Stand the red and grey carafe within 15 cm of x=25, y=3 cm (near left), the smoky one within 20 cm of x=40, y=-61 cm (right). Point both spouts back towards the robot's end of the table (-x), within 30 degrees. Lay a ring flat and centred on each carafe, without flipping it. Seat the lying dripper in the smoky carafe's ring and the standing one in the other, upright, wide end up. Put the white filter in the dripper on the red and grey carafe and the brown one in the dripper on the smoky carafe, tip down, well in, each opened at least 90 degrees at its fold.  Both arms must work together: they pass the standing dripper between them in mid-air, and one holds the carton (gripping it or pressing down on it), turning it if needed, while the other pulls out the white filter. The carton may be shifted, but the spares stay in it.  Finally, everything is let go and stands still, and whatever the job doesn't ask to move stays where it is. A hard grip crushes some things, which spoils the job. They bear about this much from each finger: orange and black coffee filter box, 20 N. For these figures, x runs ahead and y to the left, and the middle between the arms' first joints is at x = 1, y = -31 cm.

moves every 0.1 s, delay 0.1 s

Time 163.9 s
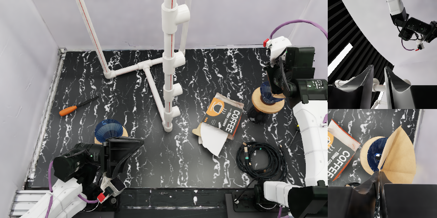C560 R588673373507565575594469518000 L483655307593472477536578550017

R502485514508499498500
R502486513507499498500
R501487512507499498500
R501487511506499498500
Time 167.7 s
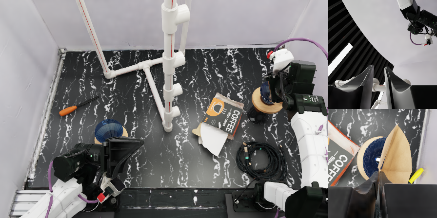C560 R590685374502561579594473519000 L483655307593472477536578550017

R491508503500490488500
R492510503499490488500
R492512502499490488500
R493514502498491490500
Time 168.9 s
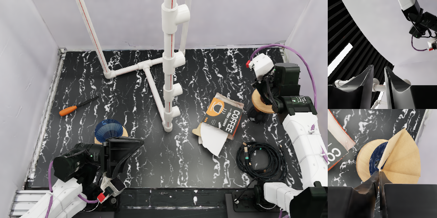C560 R586688375501562579582454535000 L483655307593472477536578550017

R497517500496497499500
R497516500497498500500
R497516500497498500500
R497516499497498500500
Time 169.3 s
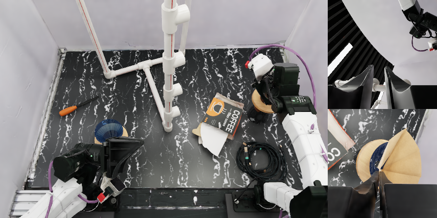C560 R586688376501562578581454535000 L483655307593472477536578550017

R497516499496498500500
R497515498496498500500
R498512497496499500500
R499510496496500500500
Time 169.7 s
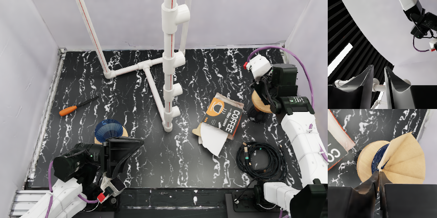C560 R585691376501562578580453537000 L483655307593472477536578550017

R500506496
R500503497
R500502497
R500502497
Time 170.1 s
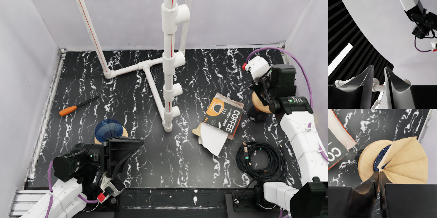C560 R585692376500563577580453538001 L483655307593472477536578550017

R500502497
R500501497
R500501497
hold
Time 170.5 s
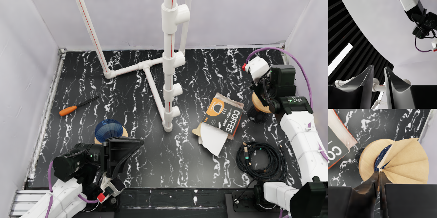C560 R585692376500565576580454539001 L483655307593472477536578550017

hold
hold
R500498500
R500498501
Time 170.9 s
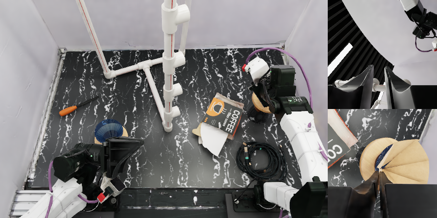C560 R585693375500565576580455539001 L483655308593472477536578550017

R500498501
R500497501
R500497501
R500497501
R500497501
R500497501
R500497501
R500497501
R500496502
R500495502
R500494502
R500493502
R500493503502500500516
R500493504502500500516
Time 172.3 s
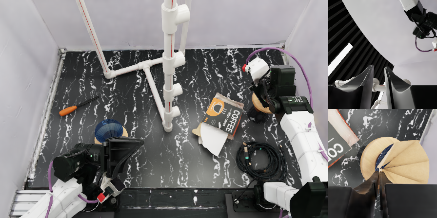C560 R585693374500566575581455539002 L483655308593472477536578550017

R500493504503499500513
R500490507504499500500
R500489509505499500500
R499489509505499500500
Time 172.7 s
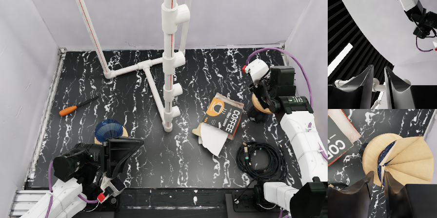C560 R585694373501568573581457540016 L483655308593472477536578550017

R499490508505499499500
R499492508505499499500
R500494506504499499500
R501495505
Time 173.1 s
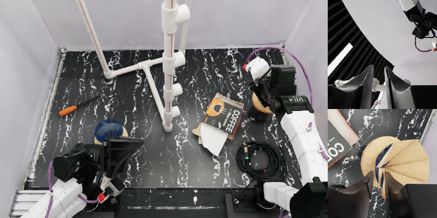C560 R585692375500566575581455538016 L483655308593472477536578550017

R501497502
hold
hold
hold
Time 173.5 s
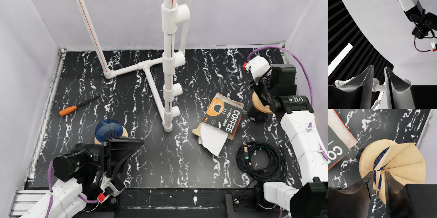C560 R585691376500564577581454538016 L483655308593472477536578550017

hold
R499498499
R498496498
R496489495
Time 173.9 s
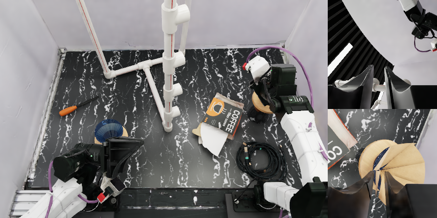C560 R585691376500564577580454538016 L483655308593472477536578550017

R494484491
R491479482
R491477472496500501500
R488484460493498502500
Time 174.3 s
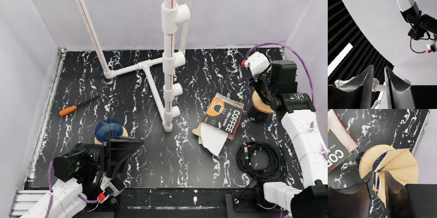C560 R582684375498562578579453540016 L483655308593472477536578550017

R484491453491496502500
R479510450487493503500
R475525451483490503500
R480529459483491503500
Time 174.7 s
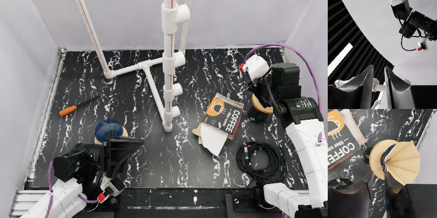C560 R577679366492563577576454546016 L483655308593472477536578550017

R480539462482491503492
R480546462480490503492
R481548463480490503495
R480549462480489503500
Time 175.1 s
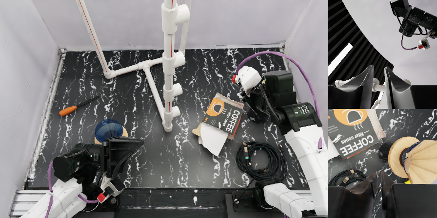C560 R569686357482572567570462560006 L483655308593472477536578550017

R480549463481488503500
R481547464482488503500
R482547463481488503494
R482546462481487502494
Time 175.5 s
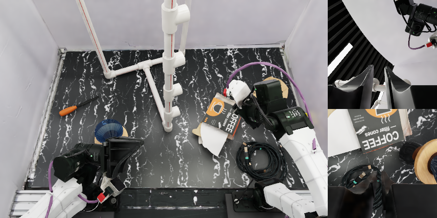C560 R563697351472579555564472572002 L483655308593472477536578550017

R483544463482488502500
R483546461482487502500
R484546460482487502500
R486542464483488501500
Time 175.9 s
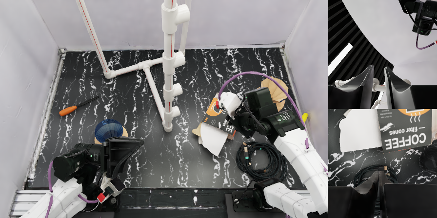C560 R557707343465584541555483582000 L483655308593472477536578550017

R488539468485489502500
R490535474488491502500
R492536476488493501500
R494531479490494501500
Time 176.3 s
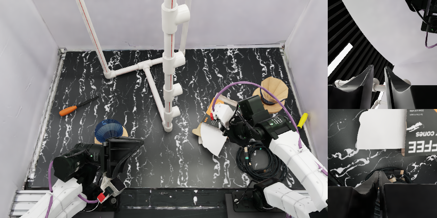C560 R554715337460587530548492588000 L483655308593472477536578550017

R495527483492495501500
R498524485493497500500
R499523486493497500500
R499522486493498500500
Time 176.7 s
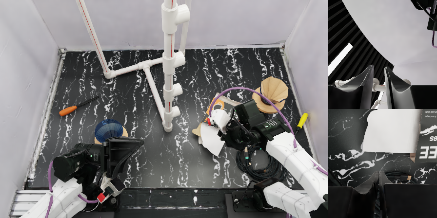C560 R552720336458587527545494589000 L483655308593472477536578550017

R500522486493498500500
R501522486493498499500
R501522486493498499500
R502519486494499499500
